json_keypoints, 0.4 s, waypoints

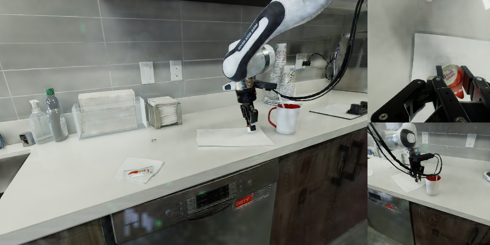R 645 -160 32, -9 -19 -98, -94 35 2, 29. Camera 42 398 314, 88 -36 -31, -40 -92 -5
{"arm": {"points": [655.1, -137.4, 149.5, 667.5, -168.3, 31.7, 622.0, -151.2, 32.4]}}

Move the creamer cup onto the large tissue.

{"arm": {"points": [660.4, -141.2, 146.2, 672.8, -172.6, 28.5, 628.1, -154.8, 28.9]}}
